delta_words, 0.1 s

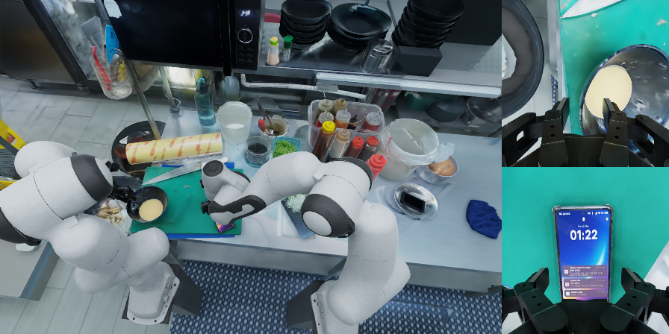R -108 1094 469, -1 100 -1, 92 1 40, 85. L -489 1057 495, 39 92 -4, 92 -39 -8, 40. Camera 1165, 2 85 53, 100 -2 0

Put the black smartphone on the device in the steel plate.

R right 1 up 2 near 1 tipaway 1 open 1 L left 15 up 46 near 3 cw 1 close 1
